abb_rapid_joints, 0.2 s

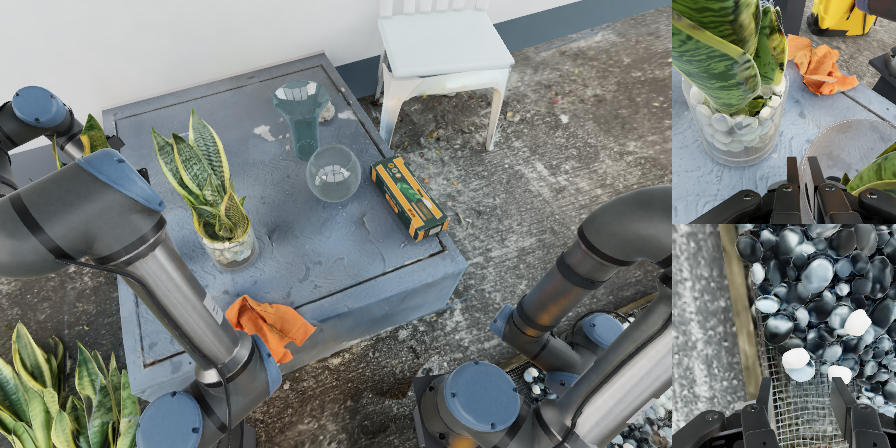R joints -138 -132 -150 11 90 30, 104 -591 134, 0 0 -100, -98 -19 0, 42. L joints -55 -121 -70 -128 78 159, 495 395 503, -49 -59 -64, -83 54 14, 8. Camera -104 -25 1251, 55 -3 -83, -10 -99 -3
T_ROB_R: MoveAbsJ [-138.3,-131.6,-149.6,11.3,89.9,30.1], vmax, fine, tool0;
T_ROB_R: g_MoveTo 41.8;
T_ROB_L: MoveAbsJ [-54.8,-121.4,-70.3,-127.8,78.1,158.7], vmax, fine, tool0;
T_ROB_L: g_MoveTo 8.4;

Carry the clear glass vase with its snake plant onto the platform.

T_ROB_R: g_MoveTo 42.2;
T_ROB_L: MoveAbsJ [-54.5,-120.9,-69.0,-129.3,77.6,158.3], vmax, fine, tool0;
T_ROB_L: g_MoveTo 0.0;
